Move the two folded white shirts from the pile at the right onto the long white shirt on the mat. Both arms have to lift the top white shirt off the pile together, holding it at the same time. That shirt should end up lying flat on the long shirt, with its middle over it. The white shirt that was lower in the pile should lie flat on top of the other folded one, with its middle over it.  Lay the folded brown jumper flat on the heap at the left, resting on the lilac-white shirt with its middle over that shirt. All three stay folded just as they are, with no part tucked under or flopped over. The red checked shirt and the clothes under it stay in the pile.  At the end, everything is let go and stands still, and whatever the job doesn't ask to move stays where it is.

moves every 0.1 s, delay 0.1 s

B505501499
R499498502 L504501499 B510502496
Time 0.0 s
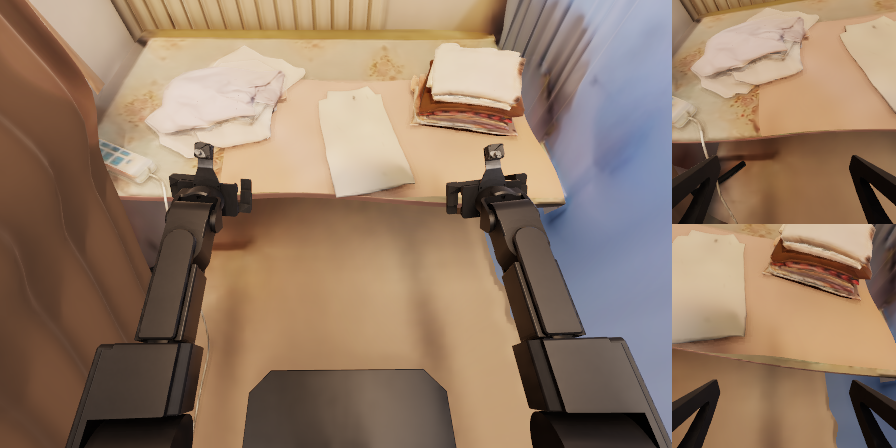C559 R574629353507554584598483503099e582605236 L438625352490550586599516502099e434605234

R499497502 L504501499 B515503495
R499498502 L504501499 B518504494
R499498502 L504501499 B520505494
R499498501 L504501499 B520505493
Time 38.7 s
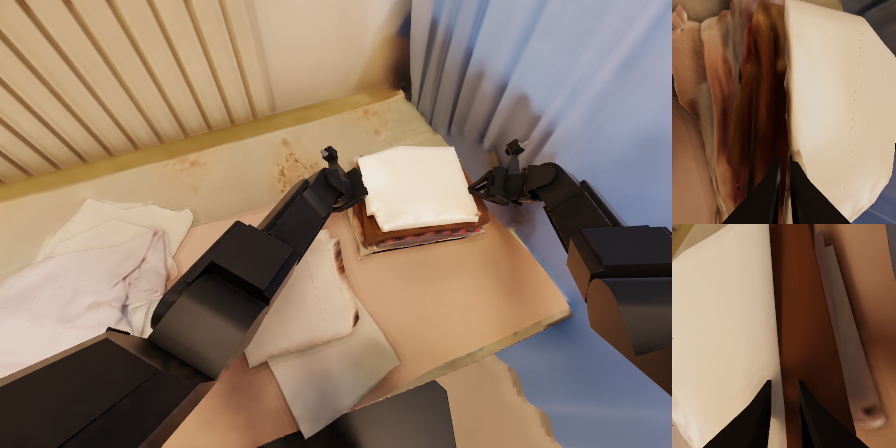C559 R581650363449575543584554505019e601586270 L517650361555571543577436506007e454594275

R495506498 L503500498
R495505497 L503500498
R495503497 L503500498
R495503497499498500481 L503500498
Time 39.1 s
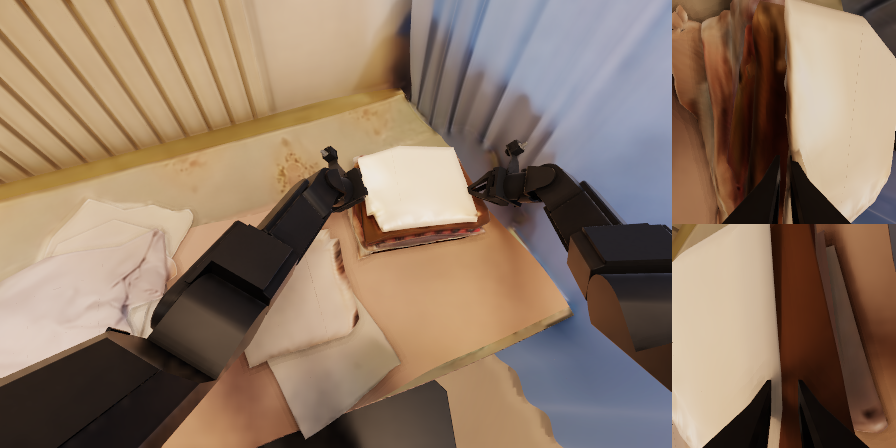C559 R581651363448574543583555506019e601586271 L517650361555571543577436506007e454594275

R495502498499498500481 L503500498
R497503498499500500493 L502500498
R500504497
R500504496
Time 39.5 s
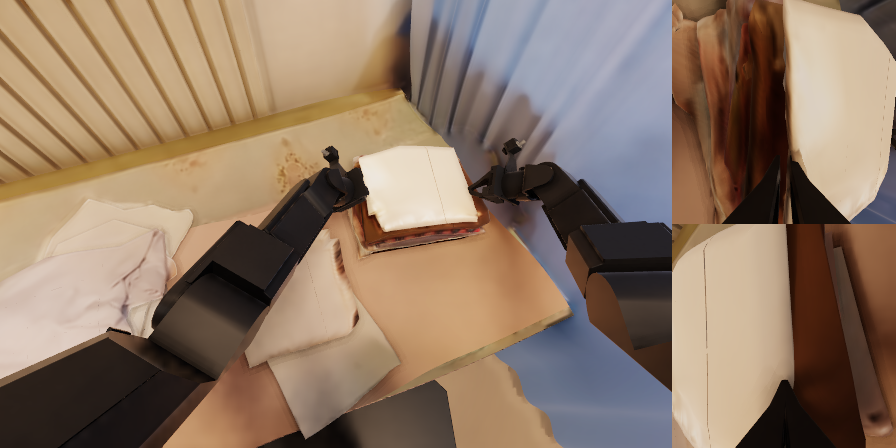C559 R580650364447574542583555508000e600585272 L517650361556571543577436505007e454594275

R500504496
R500504496
R500504497
R500503497
R500503497
R500503497
R500503497
R500503497
R500503497
R500503497
R500503497
R500503497
R500503497
R500503497
R499503497499500500524
R500503497499500500524
R498502497500499500519
R493499499500498501505
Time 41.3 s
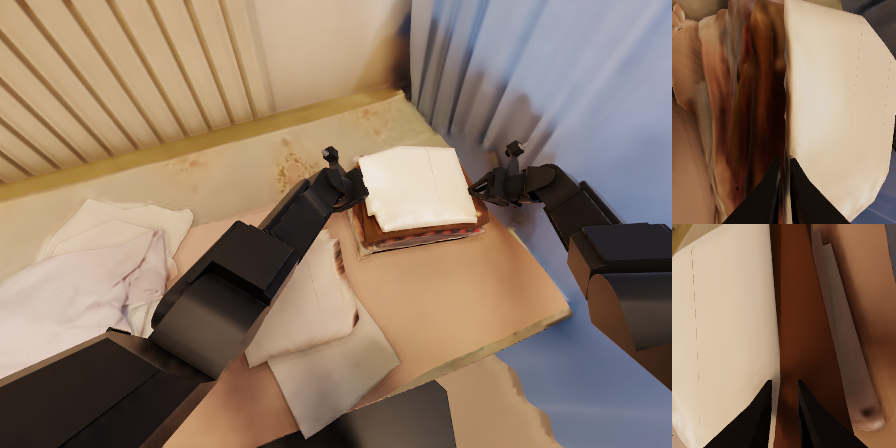C559 R582651363449575543584555505019e601585271 L517650361556571543577436506007e454594275

R492499499 L502499499
R493499499
R493499500 L502499499
R493499500 L502499500
R493498500
R493498500
R493498500
R493498500
R493498500
R493498500 L502500499
R493498500
R493498500
R493498500 L502500499
R493498500 L502500499
R493498500 L502500499
R493498500 L502500499
R494492498 L501499499500500500514
R496488496 L501498498500500500507
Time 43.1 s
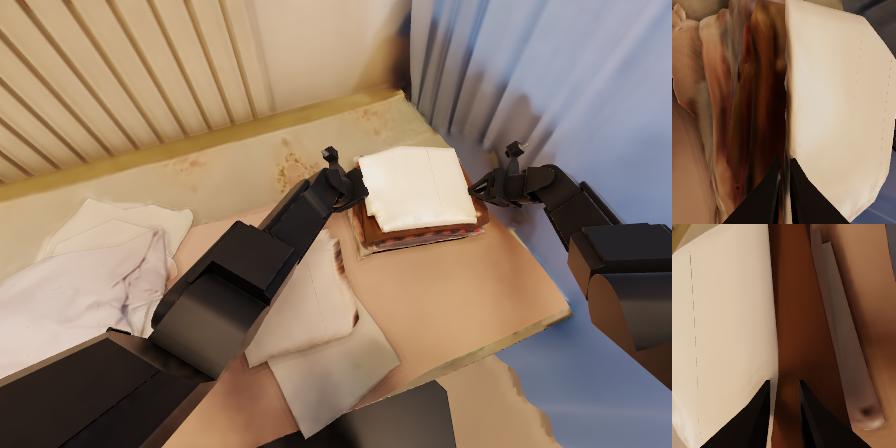C559 R582651363449575542584554504021e601586271 L517650361555571543577436506007e454594275

R497487497503498501500 L501497499500501500505
R497483501504498501507 L501491498501501499515
R498479503503499501507 L497487496501501499516
R498480506504499501505 L497486495502501499511
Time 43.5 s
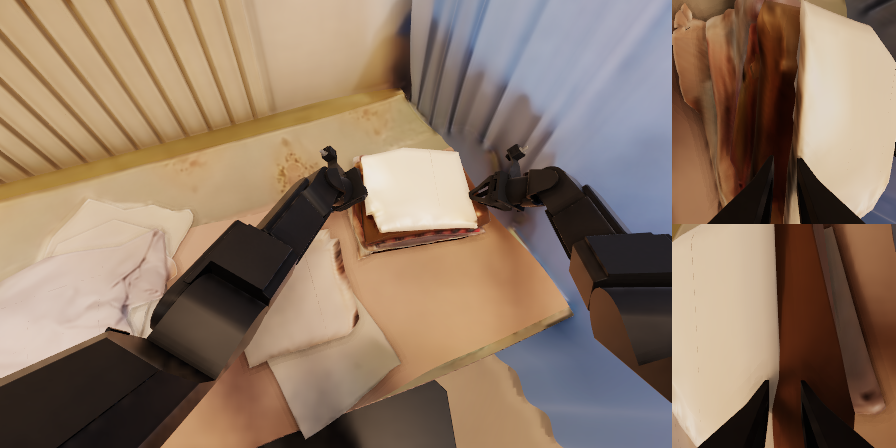C559 R581651359448576539584555504024e601588267 L516649361555572542577437506020e454594275

R500483509505500500500 L494494494
R512486508503502499500 L483502497e484501497
R517487506503502498500 L479505500499497502500e484499499
R517488506503502498500 L475506503501498504500
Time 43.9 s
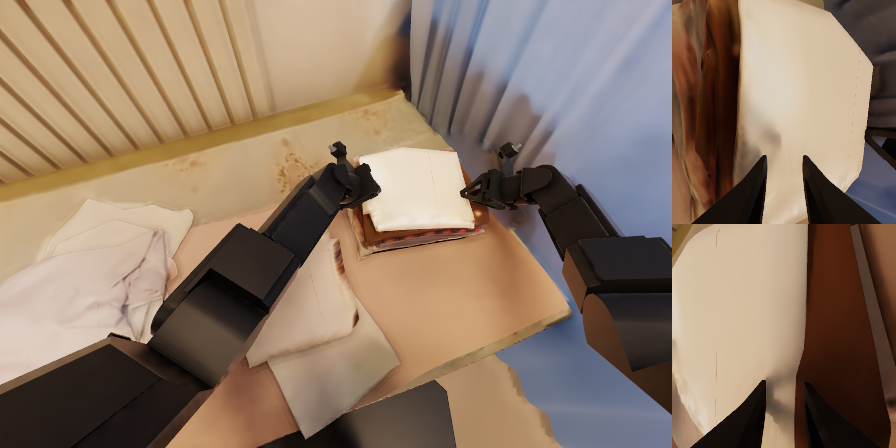C559 R576649359446574539582556508027e600589266 L523643358560569541574433503027e454595274

R517488507503502498500 L468509507500496505500
R515490506 L468509507500496504500
R514492504 L470508507500496504500
R512494503 L470508507500496504500
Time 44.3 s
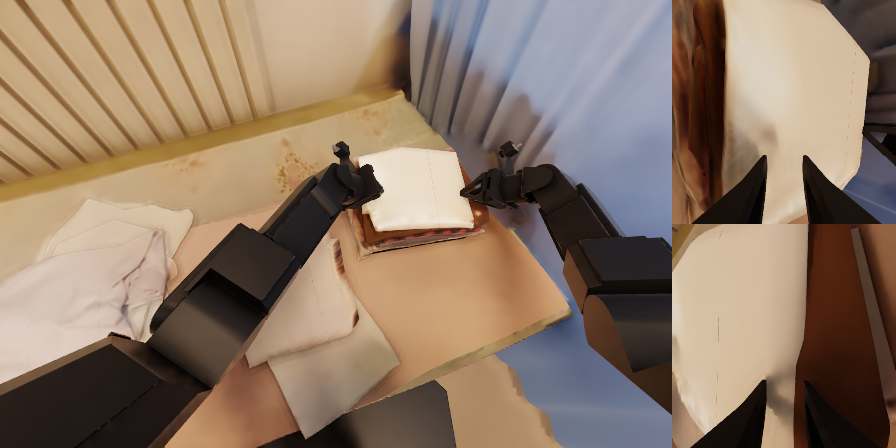C559 R577648359446574539583556508027e600589266 L523643357560569541575433502027e453595274

R508496502 L477507505500497503500
R504498501 L489503502
R502498501 L497501500
R502498501 L497501500
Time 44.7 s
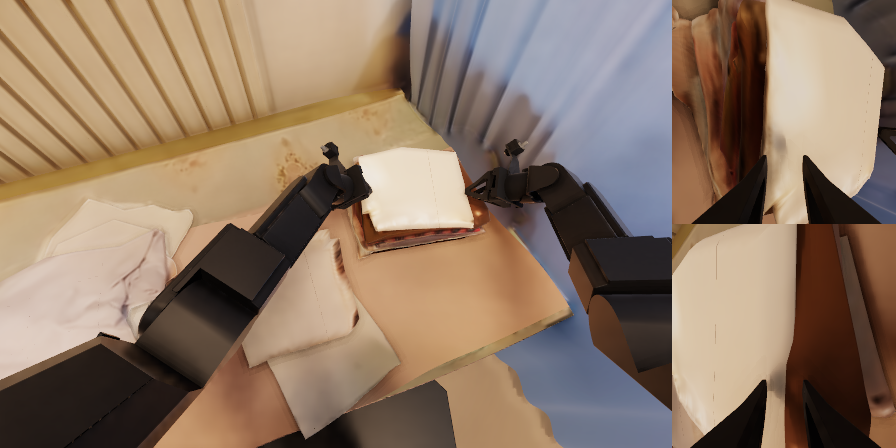C559 R579647360447574540583555508027e601589266 L517645358557571542577436504027e450595274

R501498501 L498501500
R501498501 L498501499
R500498501 L498501499
hold
hold
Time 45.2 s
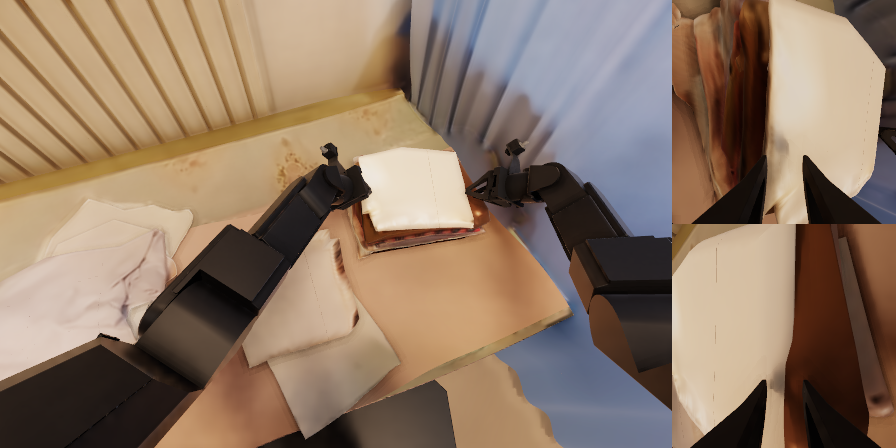C559 R579647360447574541583555508027e601589266 L517645358557571542576436504027e450595274

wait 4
R496501502500503500500 L501502505500503500500
R492503504500505500500 L501504508500505500500
R487503502 L498506509499503501500
R485507499 L501501511
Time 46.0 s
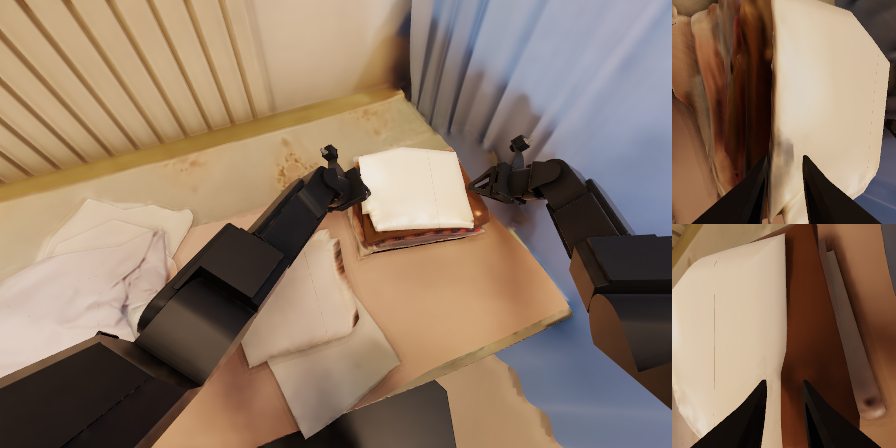C559 R581646362450575544584554504027e601589266 L516648359559570540576436502027e450594275

R483511499499500502500 L503501509
R481512498 L505502507499502500500
R482516497497500502500 L507502506
R485517497497499501500 L507501508
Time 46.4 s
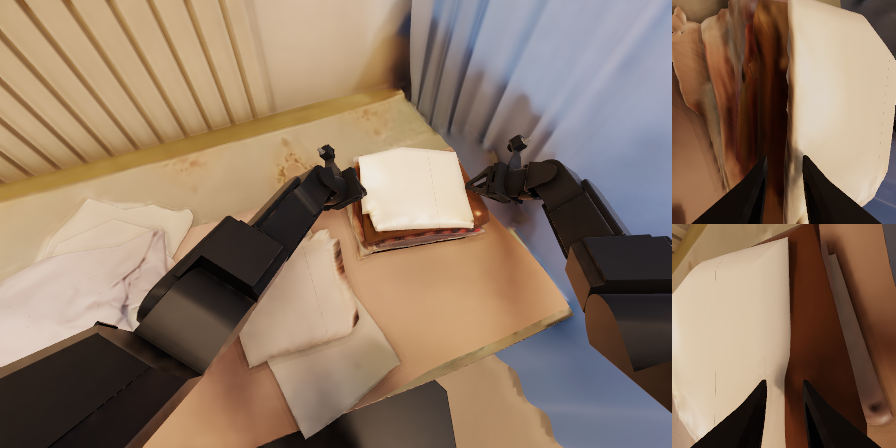C559 R580647363451574546584554503027e600589266 L514650361558571539577436501027e450593277

R486516497497499501500 L510500505
R486511498 L512498503
R484509497 L515494502
R484508496498498501500 L515493502
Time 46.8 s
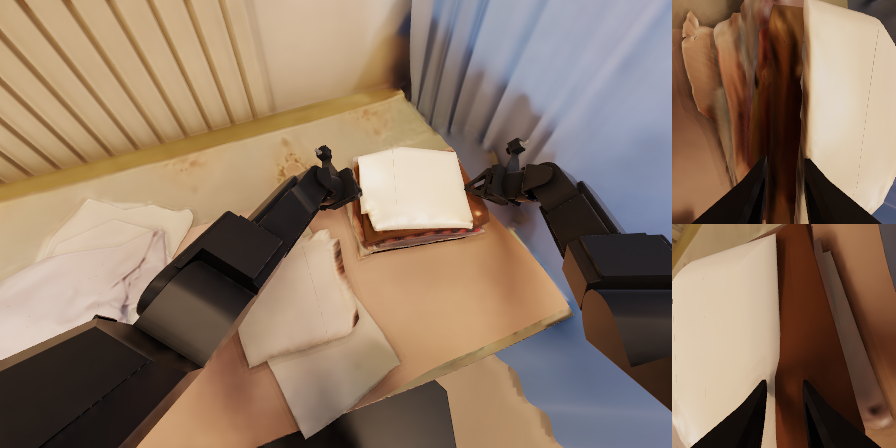C559 R580649363451574546584554501027e599589267 L512652362558572539578437502027e450591279

R485508496 L515493502
R486508496 L515493501
R488507497 L512494501
R495504497 L506496501
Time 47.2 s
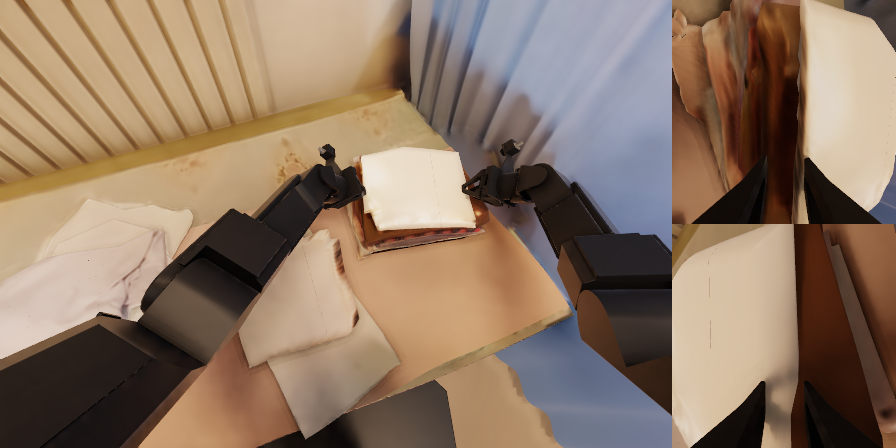C559 R578650363451574545584555502027e598589268 L515651362558571539577436501027e451591280

R496503498 L504497501
R496502498 L504497500
R496502498 L504498500
R496502499 L504498500
R496500500 L503498500
R496501499 L503498499
R497501499 L503498499
R496500500 L503499499
R497500500 L503499499
R497500500 L503499499
R497500500 L502499499
R497500500 L502499499
R497499500 L502499499
R497499500 L502499499
R497499500 L502499499
R497499500 L502499499
R499498499 L502499499
R502496498 L502499500
R502496498501500501472 L502499500
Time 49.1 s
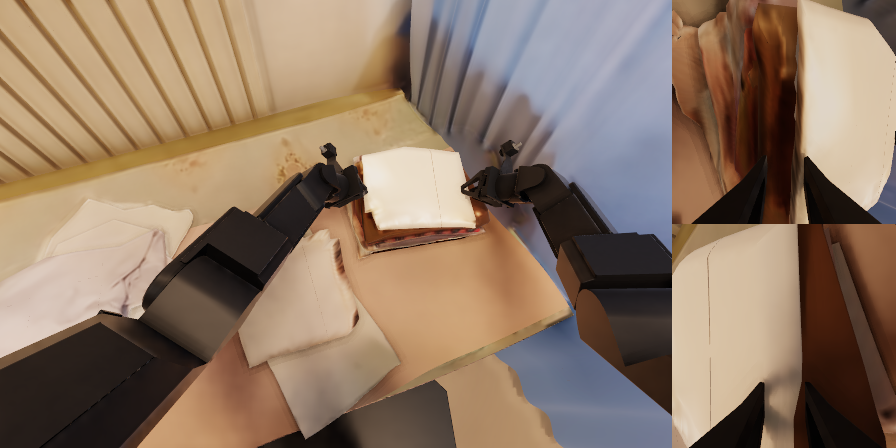C559 R577650363451575545584555501028e598589268 L515651363558571539577436501027e452591280

R502497498501500501472 L502499499
R500496498501499501485 L503499499
R500498498500500501492
R507498498501501500492 L490503502
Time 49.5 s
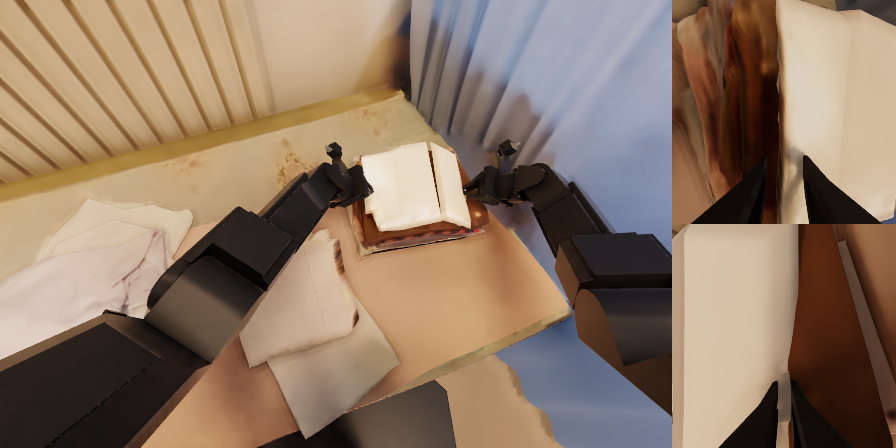C559 R576650363449574544583555503009e598589268 L519650362560570538576435500027e453591280

R510499498500501499492 L488503502
R510499498 L489503502
R510499498 L489503502
R510499498 L492502501
R509499498 L493502502
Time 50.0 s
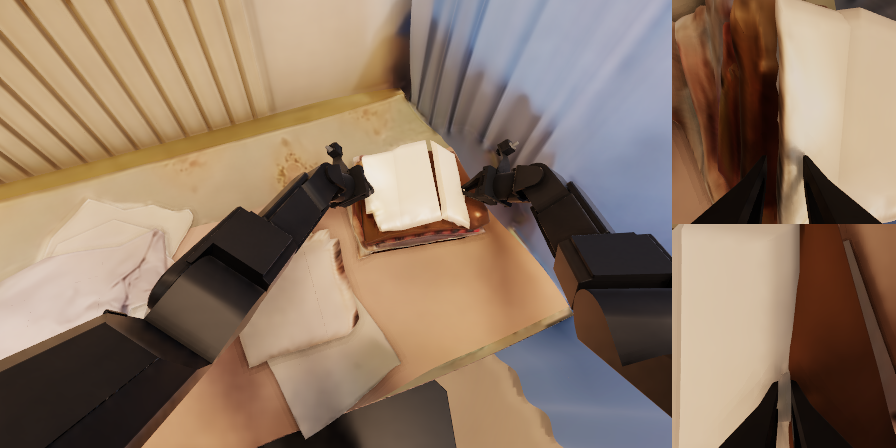C559 R575650363449574544583555503009e597589268 L519650362560570538576435500027e453591280

R510499498 L493502501
R507499499 L494502501
R506499500 L495501501
R506499500 L497501500
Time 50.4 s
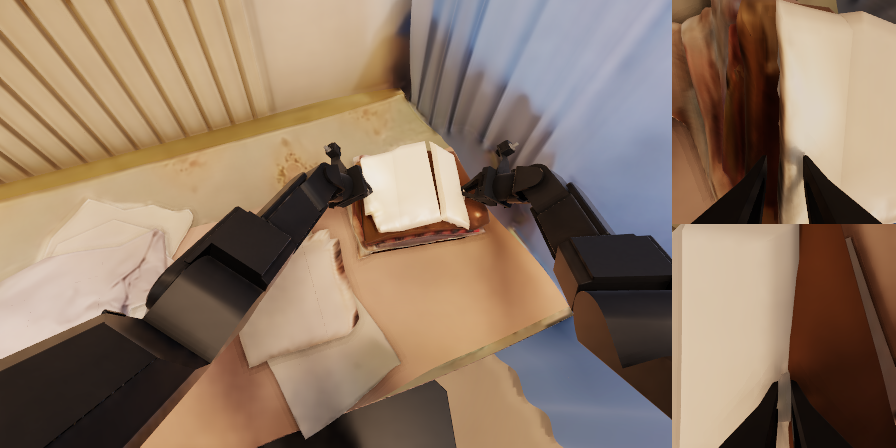C559 R575650362449574544583556503009e598590267 L518650362560571538576436500027e453591280

R506499500
R506498500
R504499500
R502499501
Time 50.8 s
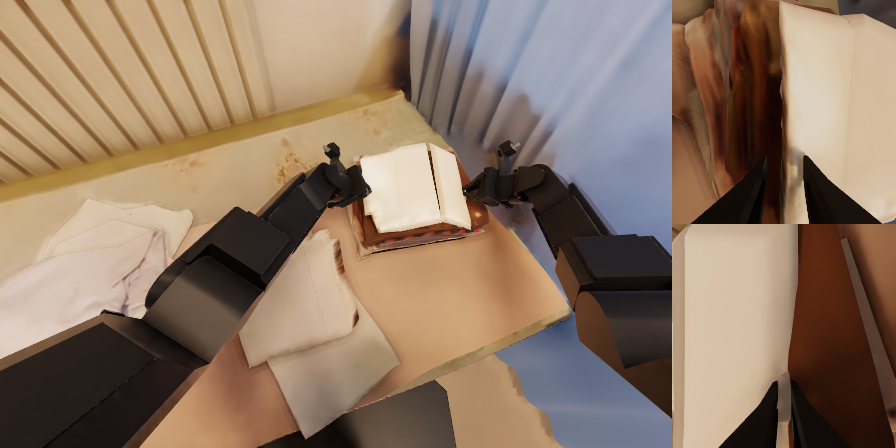C559 R576650362449574544583555503009e598590267 L517650362559571538577436500027e452591280

R500498501
R500498502
R499498502
R499498501
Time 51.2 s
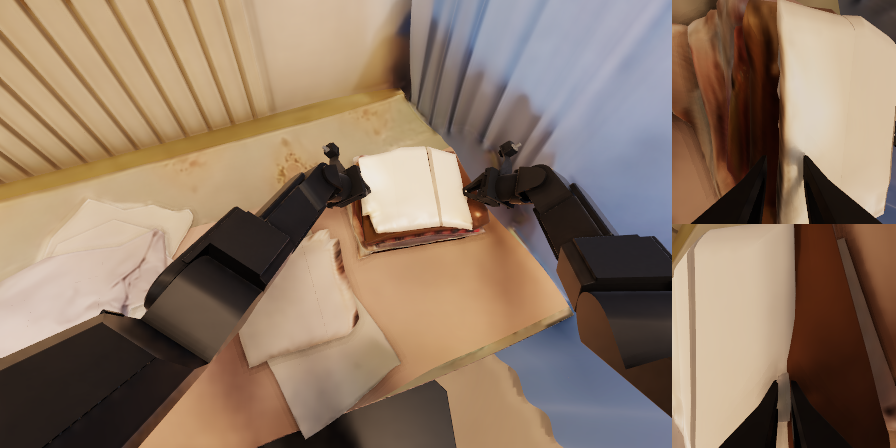C559 R577650362450575544584555503009e598590267 L517650362559571538577436500027e452591280

R499498502
R499499501
R499498501
R499498502
hold
L501501500
L501503501
L501503500500500500473
L501502500500499501473
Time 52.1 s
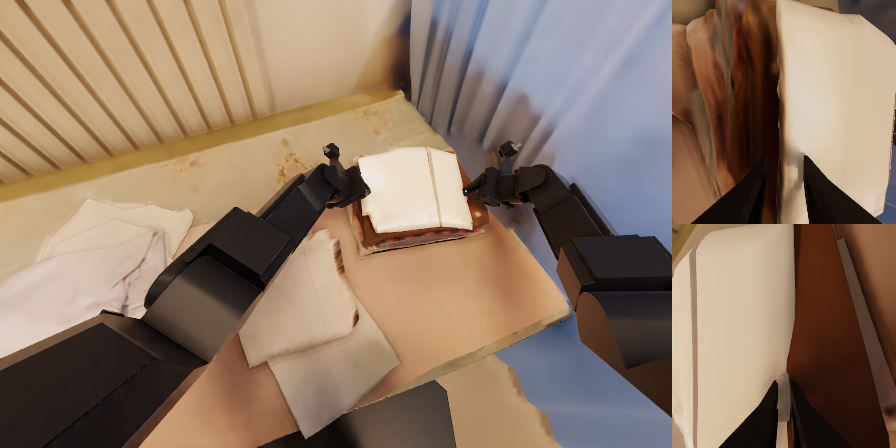C559 R577650362450575544584555503009e598590267 L517651362560570538576436499027e452591280

L501501500500500500475
L501501500499500500475
L501501500499500500475
hold
hold
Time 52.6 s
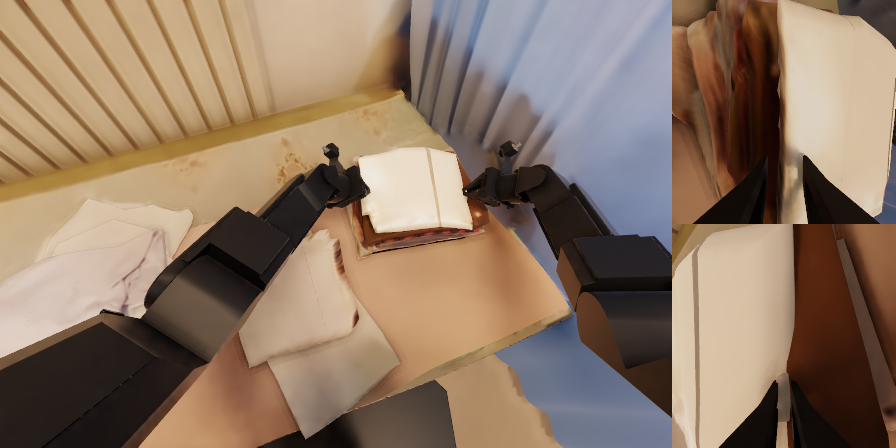C559 R577650362450574544584555503009e598590267 L517651363560570539576436499026e452590280

hold
hold
L499502499
L499502499
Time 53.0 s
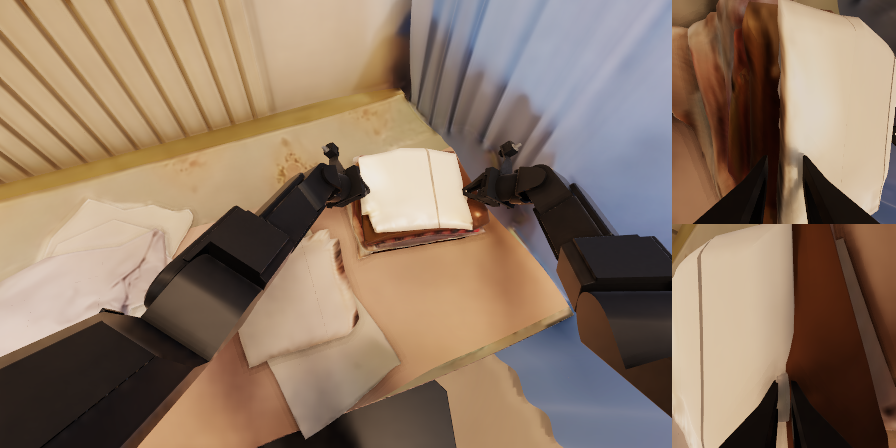C559 R577650362450575544584555503009e598590267 L517651363560570539577436499026e452590281

hold
hold
L499501499500499501514
hold
hold
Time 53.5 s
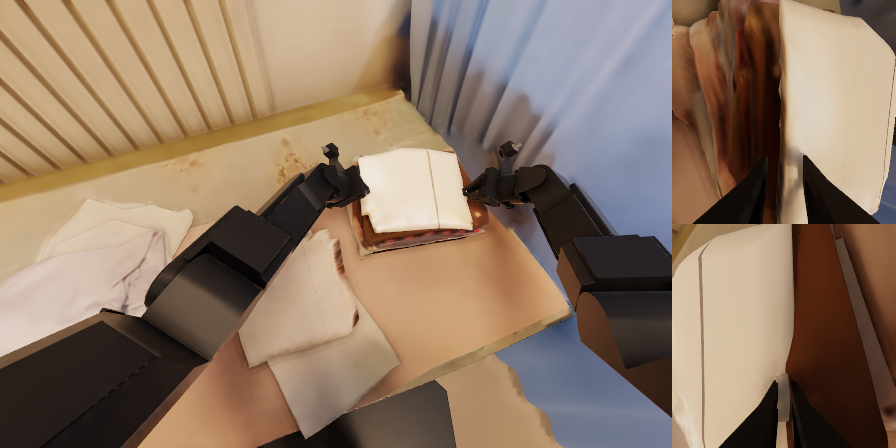C559 R577650362450575544584555502009e598590267 L516651363559571539577436501031e452590281

L503496501501501499493
L503496501501501499491
L502498500501500500495
hold
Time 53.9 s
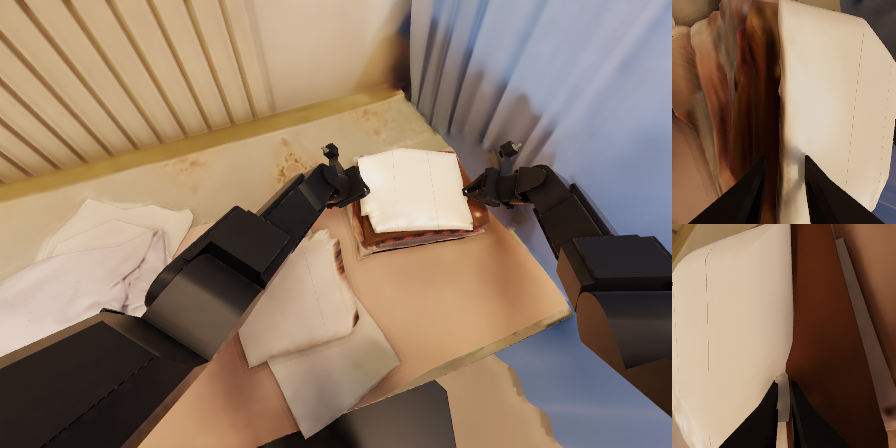C559 R577650362450575544584555502009e598590267 L516651363559571539577436500029e452590281

L501497501
hold
L499495498
L497493497
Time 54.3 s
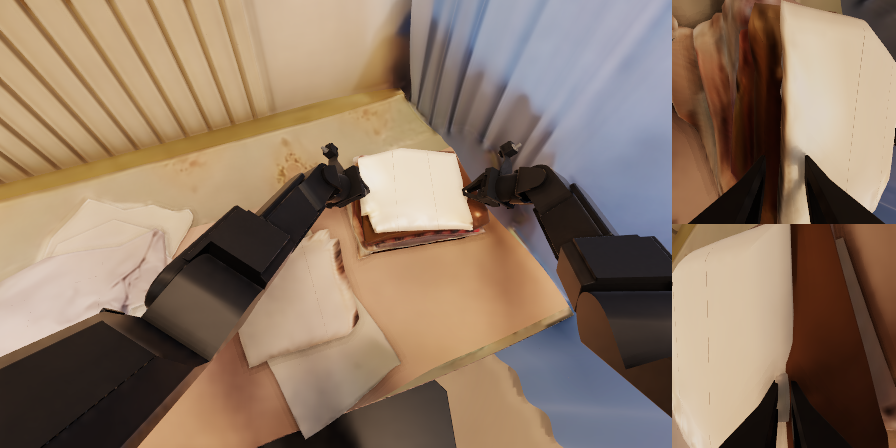C559 R577650362450575544584555502009e598590267 L516651363558571539577436500029e452590281

L499494496
L498499496
L498501497499501499471
L498502497499501500471
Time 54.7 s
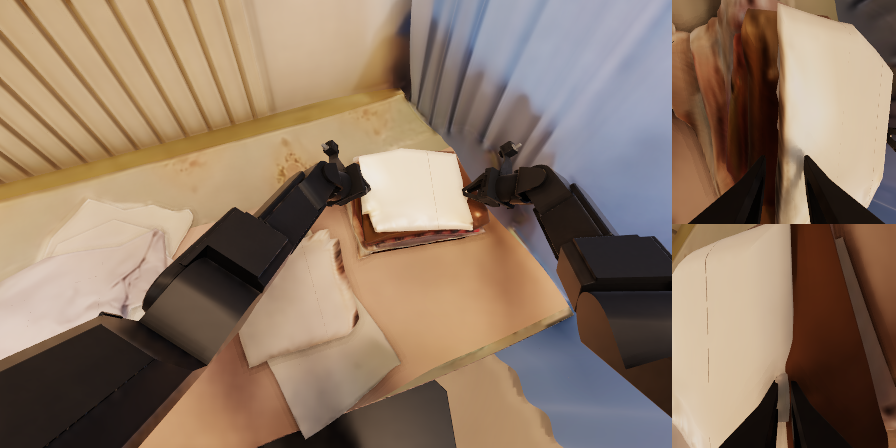C559 R577650362450575544584555502009e598590267 L516649363559571540577436500026e452591280

L499502497499500500478
L499501498499500500479
L499501498500500500479
L499502498
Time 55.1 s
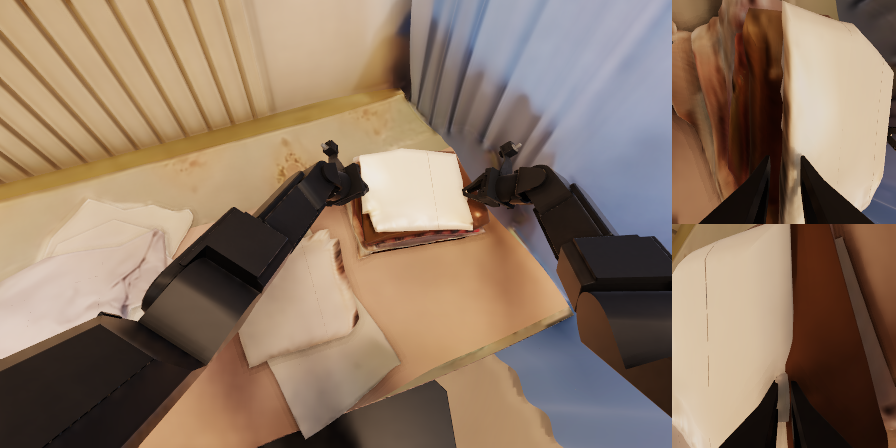C559 R577650362450575544584555502009e598590267 L516649363559571539577436500022e451591280

L499502498
L499502498
L499502498
L499502499
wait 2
L499500500500500500514
L499500500500500500506
hold
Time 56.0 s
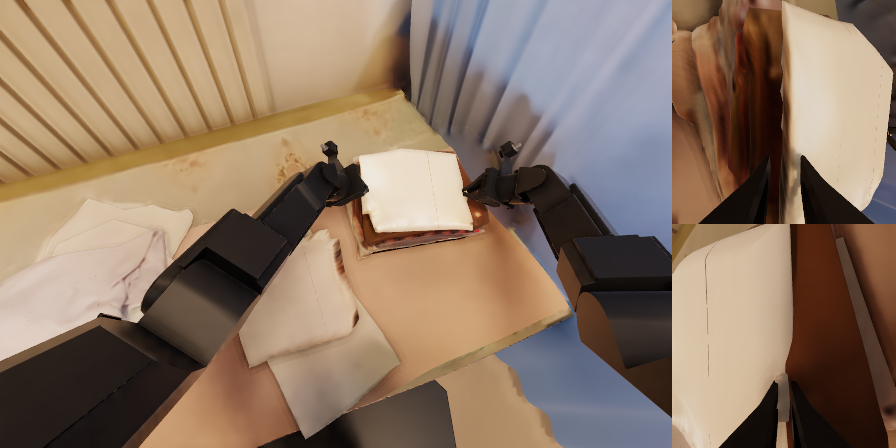C559 R577650362450575544584555502009e598590267 L516649362559570540577436500022e451591279

L499498502
L499496504
L499496504
L498493502
L497491499
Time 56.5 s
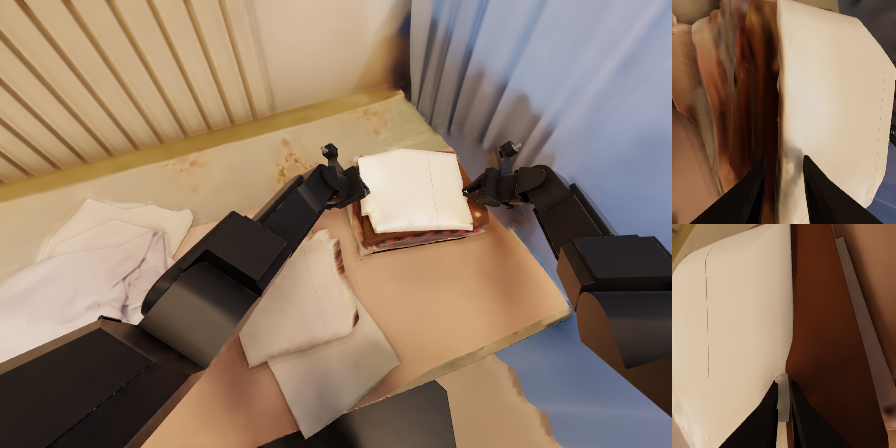C559 R577650362450575544584555502009e598590267 L516650361559571539577436500028e451592279

L499489501
L502494500
L503499498500501499472
L502500497499500499472
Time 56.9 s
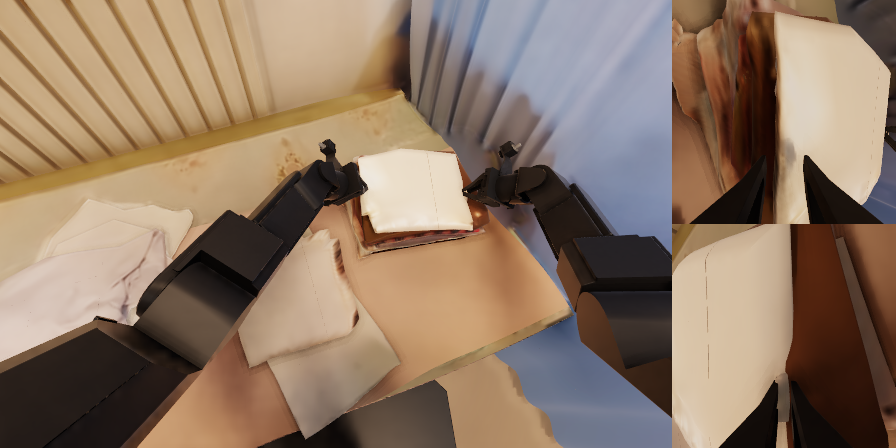C559 R577650362450575544584555502009e598590267 L515648362559571539577436500021e450592278

L502500498500500500487
L502500498
L502499498
L502498499
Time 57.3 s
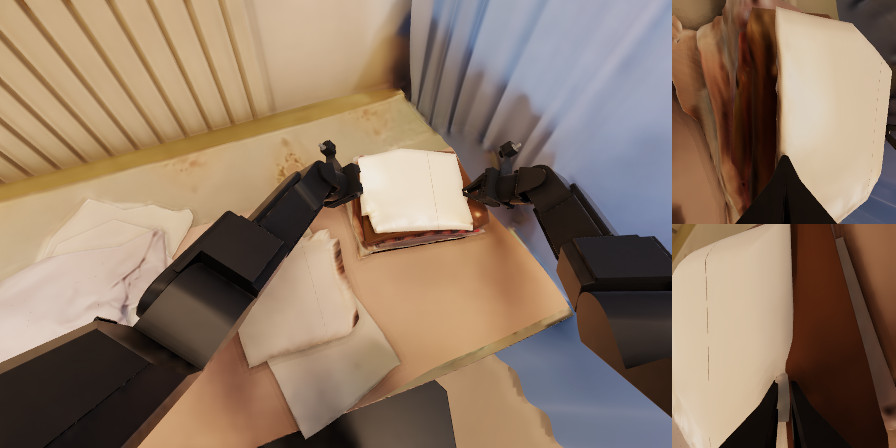C559 R577650362450575544584555502009e598590267 L515648362559571539577436500000e450592278

L502498500
hold
hold
hold
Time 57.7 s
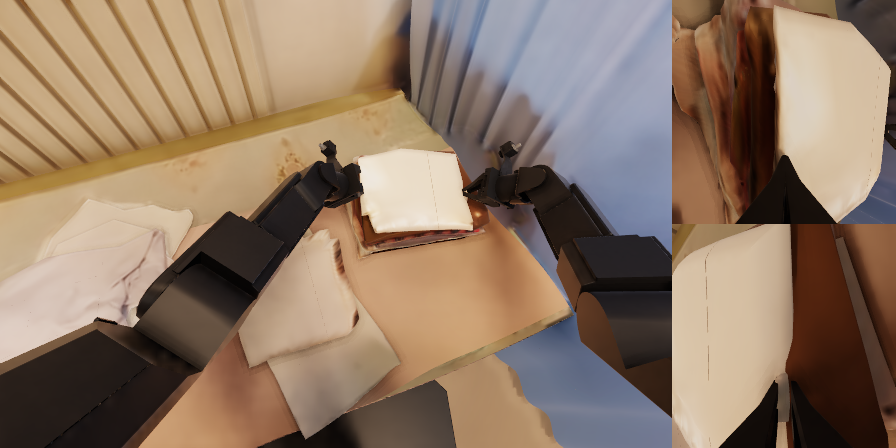C559 R577650362450575544584555502009e598590267 L515648361559571539577436500000e450592278

hold
hold
hold
hold
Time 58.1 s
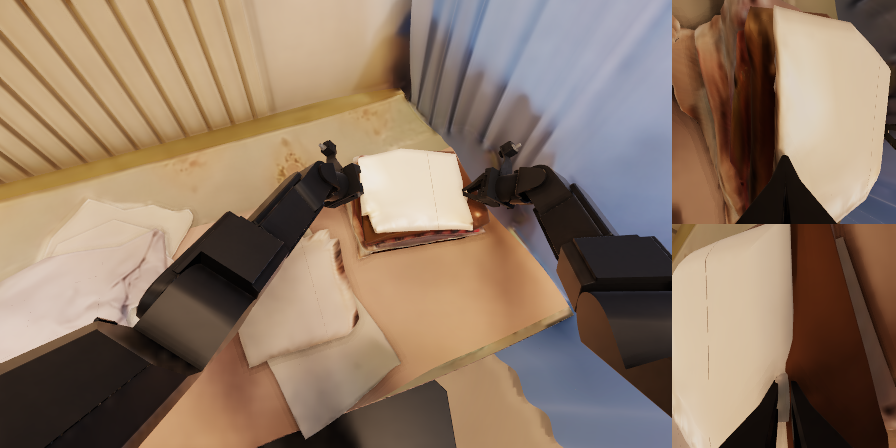C559 R577650362450575544584555502009e598590267 L515648361559571539577436500000e450592278

hold
L498501500500500500519
L495503500500500500519
L494504500499500500515
L494506500
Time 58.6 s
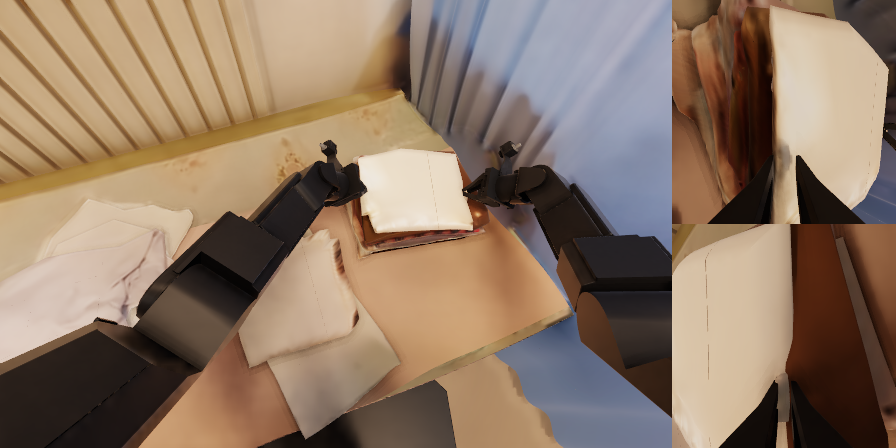C559 R577650362450575544584555502009e598590267 L516647361560570539577436499017e450592278

L494508501
L496509502
L498507504
L499503504
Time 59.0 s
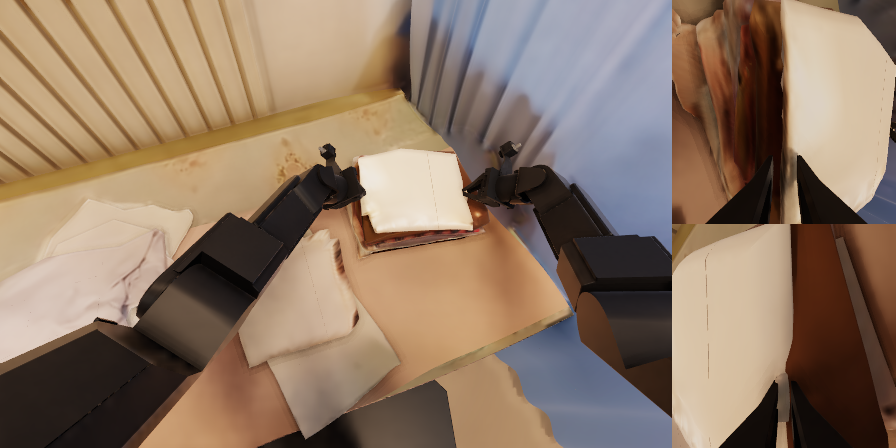C559 R577650362450575544584555502009e598590267 L515650361559571539577436499018e450592278

L498501504
L498500504
L498500504
L498500504
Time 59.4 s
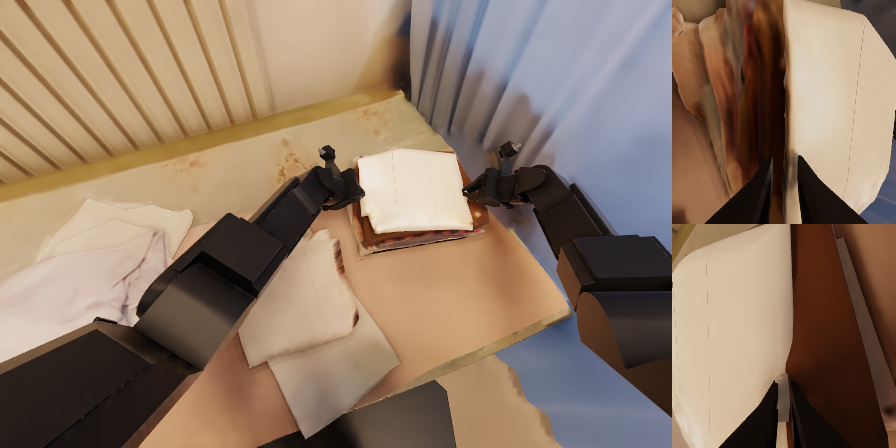C559 R577650362450575544584555503009e598590267 L514651361559571538577436499018e450592278

L498500504
L499500504
L499499503
L500498502
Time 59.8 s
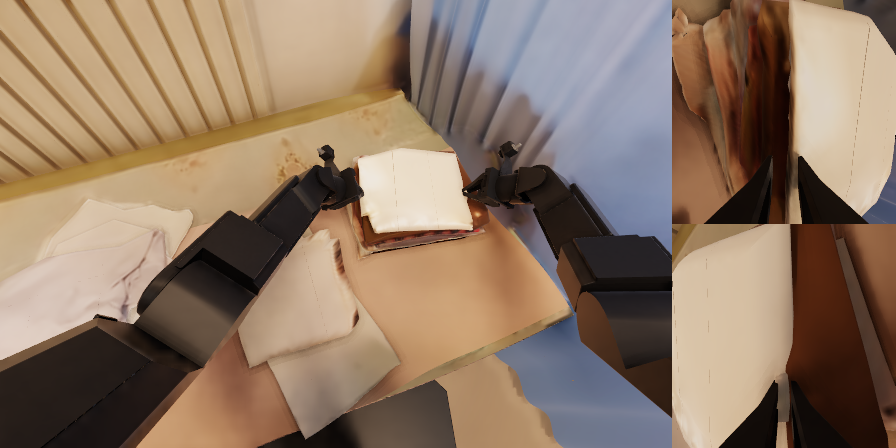C559 R577650362450575544584555503009e598590267 L514651361559571538577436500018e450591279

L501498501
L501498501
L501498501
L500498501
L501498501
L500498501
L500498501
L501498501
hold
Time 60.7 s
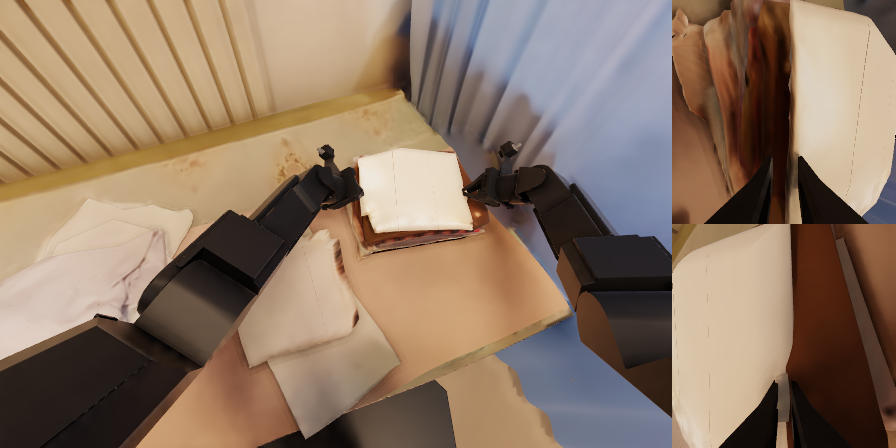C559 R577650362450575544584555503009e598590267 L514651362559571538577436500018e450591279

hold
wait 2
L502501499
L503503500
L502503500500500500481
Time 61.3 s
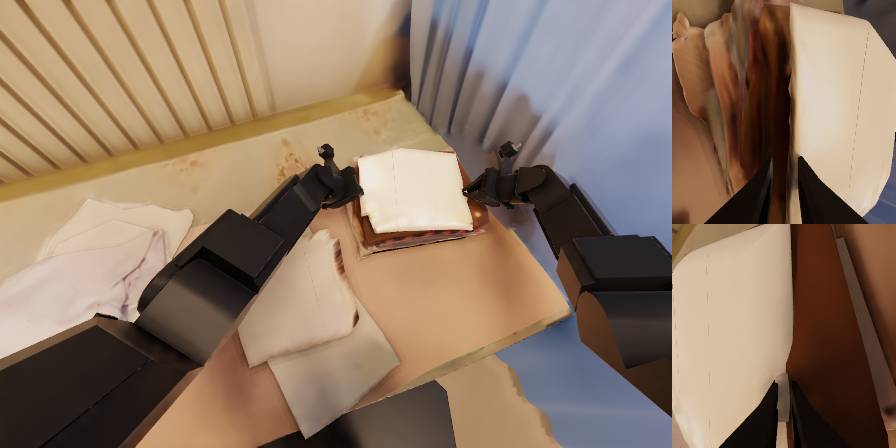C559 R577650362450575544584555503009e598590267 L514651362559571539577436500018e450591279

L502502500500500500481
L501501499500500500493
L501500499500500500494
L501500499500500500494
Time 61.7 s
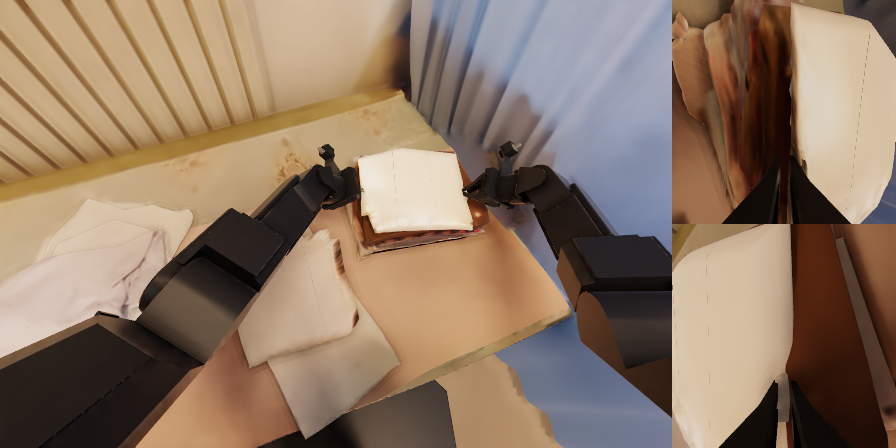C559 R577650362450575544584555502009e598590267 L514652362559571539577436500007e451591280

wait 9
L501499500500500499514
L501499500500500499507
L501500500500500500505
L502499499
hold
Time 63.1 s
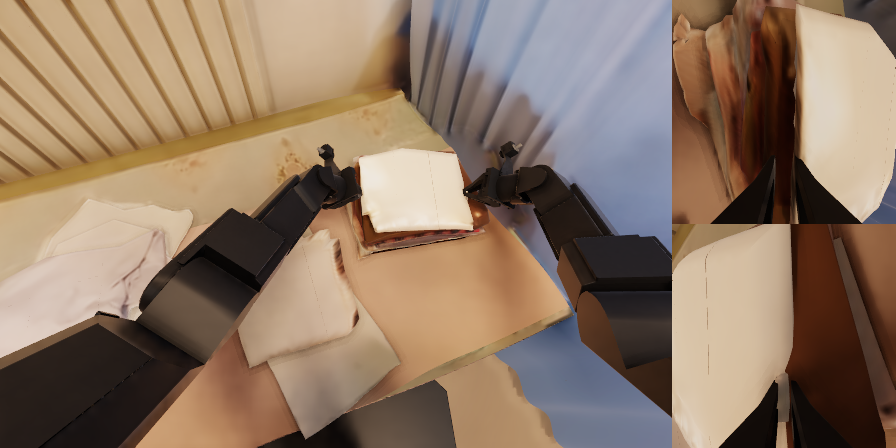C559 R577650362450575544584555502009e598589267 L514652363558571539577436500014e451591280

hold
L497494498500500500504
L494490495
L496488496501501499507
L495494496500500500505
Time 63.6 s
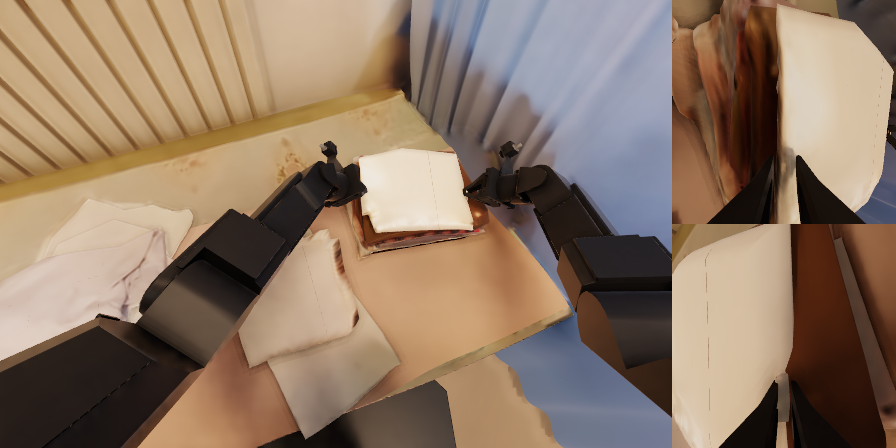C559 R577650362450575544584555502009e598589267 L516648362560570539576436500018e451591279

L494502499
L494507500
L492509500
L492509501
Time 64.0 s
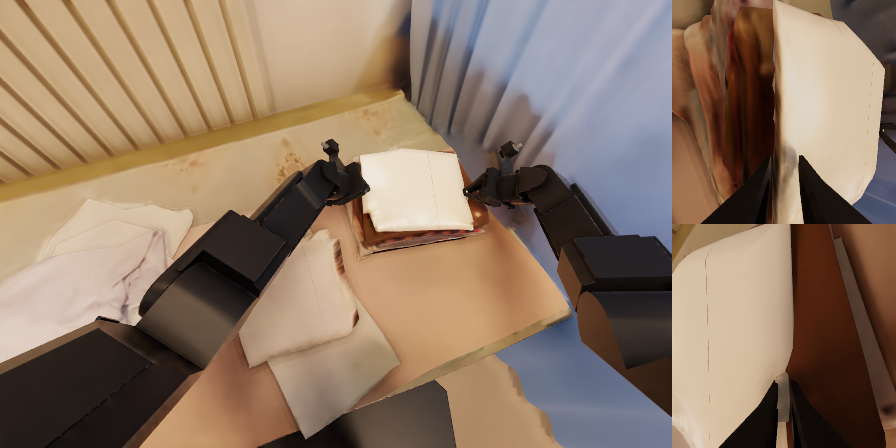C559 R577650362450575544584555502009e598589267 L517647362560570539576435499020e451592278

L495507502
L496505502500499501479
L496502503500500501479
L496499502500500501491
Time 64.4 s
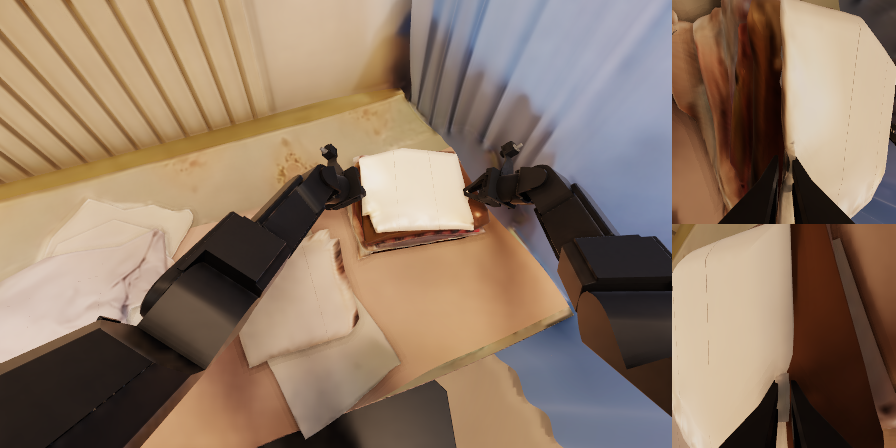C559 R578650362450575544584555502009e598589267 L516650361559571539576436500009e451592278

L496499503500499501492
L496498503501500501492
L496499503
L496498503
L496498503
L496498503
L496499503
L497499502
L498499502
L499498502
L500498501
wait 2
R500488500 L500487501
R499478499 L500476501
R498464502 L501462502
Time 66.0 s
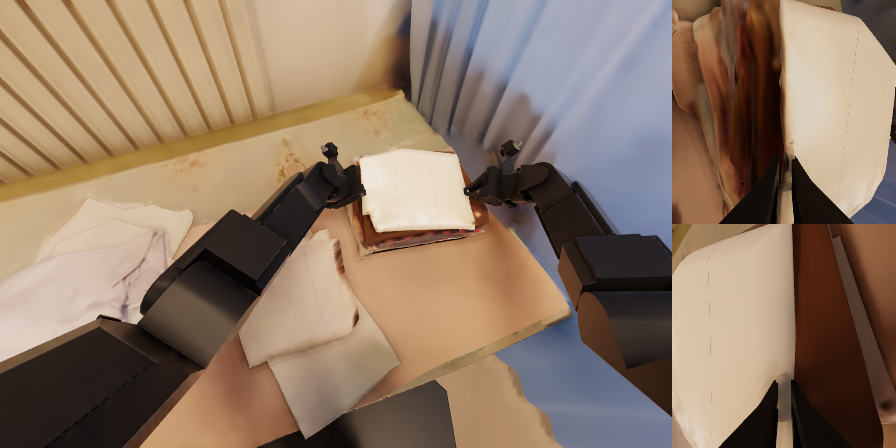C559 R577648362450576542584554501009e598590267 L516648361559572537577436501009e451591279

R497463500 L500459500
R493460497503499500492 L494460494501499499492
R490460493503499500492 L487462489
R481474487503497500492 L475479481502497499492
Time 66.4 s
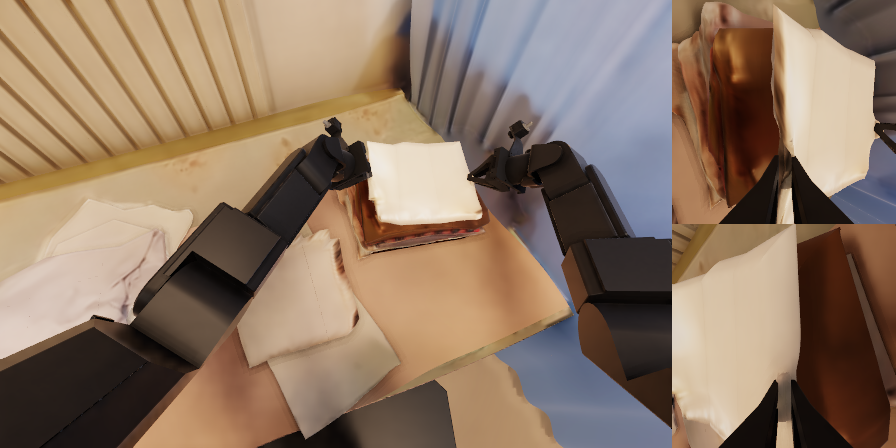C559 R575635362450576542584555500009e598592263 L518631361559571537577436500009e448592278

R473488483503496500492 L468496474501496499492
R471498478501496500492 L464507469499495500492
R465501478501496501492 L465506470499495500492
R465498481501496501492 L467503471500496500492
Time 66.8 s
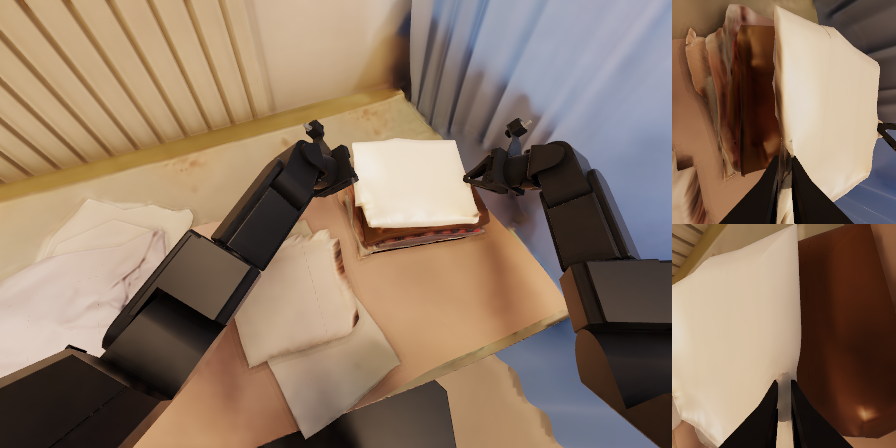C559 R569630355449575542584555504009e597595256 L509627353558571541577436502009e440596269

R466498481501496500492 L465504471499496500492
R466499480501495500492 L463506470499495500492
R464500479501495501492 L464506469499495500492
R466500479501496500492 L465505469499496500492
